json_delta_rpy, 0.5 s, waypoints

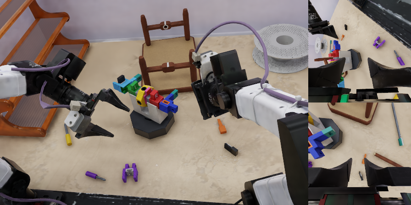R 278 -182 95, 63 36 -68, 49 -87 -1, 41. L 190 57 137, -21 -81 -55, -64 54 -55, 77. Camera -250 -196 701, 65 21 -73, 14 -98 -16

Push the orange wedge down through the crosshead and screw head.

{"right": {"position": {"x": -8.6, "y": -28.1, "z": -32.4}, "rotation": {"roll": 0.6, "pitch": -1.5, "yaw": -8.2}, "grip": 0.45}, "left": {"position": {"x": 0.1, "y": 0.0, "z": -0.1}, "rotation": {"roll": 0.0, "pitch": -0.1, "yaw": 0.0}}}
